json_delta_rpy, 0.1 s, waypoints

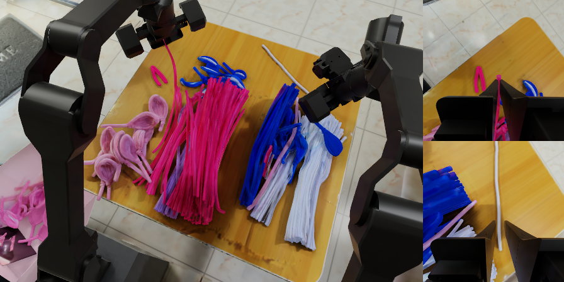R 552 -109 47, 31 27 -91, 82 -57 11, 13. L 505 286 108, 29 23 -93, 75 -66 7, 1. Camera 89 -14 626, 39 17 -91, 39 -92 0

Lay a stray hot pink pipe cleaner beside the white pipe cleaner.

{"right": {"position": {"x": -43.6, "y": 5.0, "z": 65.3}, "rotation": {"roll": 3.7, "pitch": -2.0, "yaw": -6.8}, "grip": 0.22}, "left": {"position": {"x": -8.3, "y": -2.5, "z": 18.1}, "rotation": {"roll": 0.0, "pitch": -0.4, "yaw": 0.6}, "grip": 0.00}}
